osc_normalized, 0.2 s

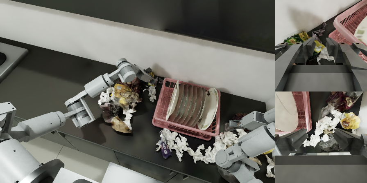R 446 -372 212, 16 0 -99, 1 -100 0, 67. L 688 121 113, 49 -36 -79, -58 -82 1, 29. Camera 15 -10 981, 53 18 -83, 33 -94 0

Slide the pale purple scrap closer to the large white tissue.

[0.000, 0.000, 0.000, 0.000, 0.000, 0.000, -0.84, 0.127, -0.062, -0.087, -0.053, -0.103, -0.065, 0.60]
